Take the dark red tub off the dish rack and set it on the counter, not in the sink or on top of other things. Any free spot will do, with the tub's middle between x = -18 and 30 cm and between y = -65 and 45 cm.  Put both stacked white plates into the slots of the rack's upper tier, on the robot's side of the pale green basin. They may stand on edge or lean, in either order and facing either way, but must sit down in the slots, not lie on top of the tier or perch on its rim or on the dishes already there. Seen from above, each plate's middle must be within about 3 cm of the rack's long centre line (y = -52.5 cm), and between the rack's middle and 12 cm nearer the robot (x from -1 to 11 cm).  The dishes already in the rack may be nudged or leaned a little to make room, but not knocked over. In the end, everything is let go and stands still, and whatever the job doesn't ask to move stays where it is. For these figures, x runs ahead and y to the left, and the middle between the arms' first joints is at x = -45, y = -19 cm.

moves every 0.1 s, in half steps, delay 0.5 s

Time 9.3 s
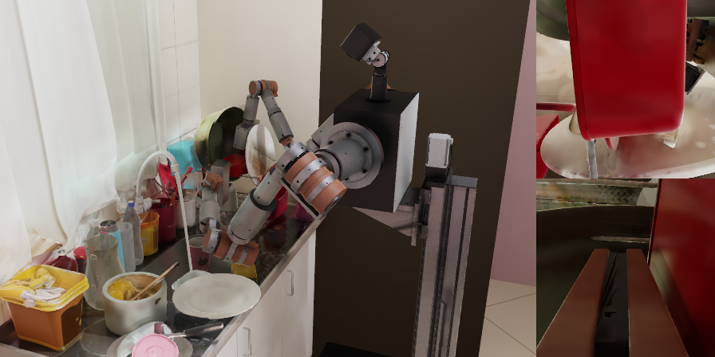C520 R475683800482598506467500405000e526666756 L464682761520506598505400505068e466677613

L502498503500500500491e491492501
L501498502500500500491e489492497
L502500499498500501491
L500500500500500500491
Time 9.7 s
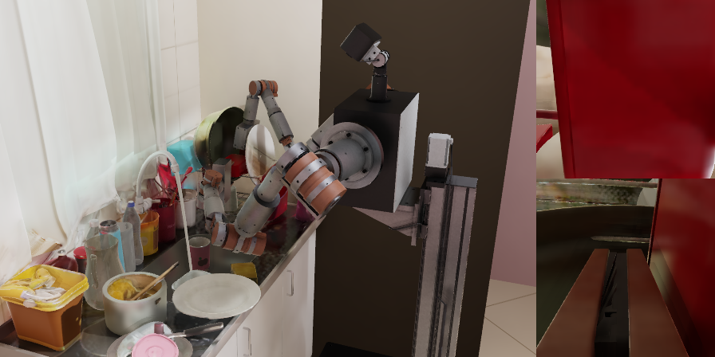C520 R475683800482598506467500405000e526666756 L465682767521505598504400504065e469676620

L500500500500500500491
L498500501500500500491
L502500499500500500491
L500498500500500500491
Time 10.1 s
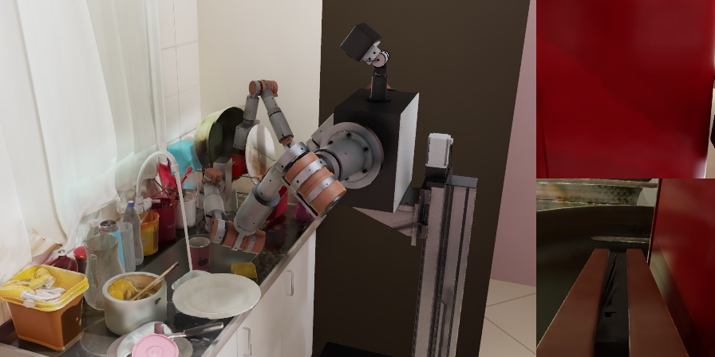C520 R475683800482598506467500405000e526666756 L465682767520505598503400505053e469675621

L500504500500500500495
L500500500500500500495
L502500499500500500495
L498500501500500500506
